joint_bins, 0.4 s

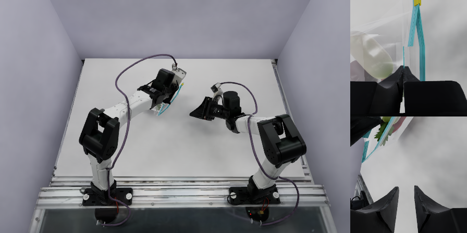R joints 18 99 42 29 -38 38, 351 -64 98, 48 80 -37, 34 -55 -76, 26. L joints -33 108 83 -19 -8 6, 432 55 128, 66 -27 -70, -52 -84 -17, 1. Camera -170 29 967, 50 -1 -86, -1 -100 0

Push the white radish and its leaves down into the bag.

133 139 120 158 132 128 74 124 130 124 134 124 126 0
